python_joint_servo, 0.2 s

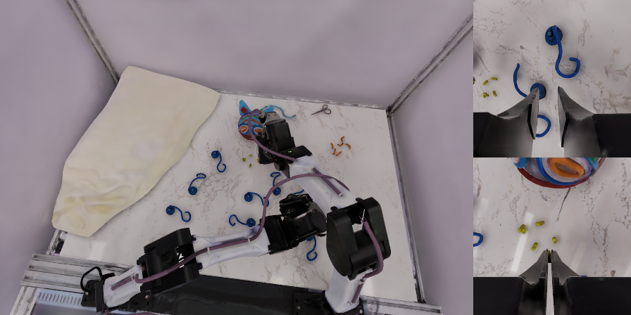R joints 22 115 83 -17 -1 10, 458 -96 73, 59 29 -75, 29 -95 -14, 4. L joints -70 135 104 -8 -36 13, 302 -205 76, 76 -38 -53, -64 -55 -53, 22. Camera 54 -30 864, 44 2 -90, 6 -100 1
right.servo_j([0.388, 2.006, 1.445, -0.304, -0.022, 0.169])
right.gripper.move(0.004)
left.servo_j([-1.219, 2.351, 1.811, -0.147, -0.623, 0.228])
left.gripper.move(0.022)

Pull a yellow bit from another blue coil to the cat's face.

right.servo_j([0.434, 2.090, 1.406, -0.053, 0.104, 0.271])
right.gripper.move(0.000)
left.servo_j([-1.214, 2.239, 1.610, 0.028, -0.567, 0.234])
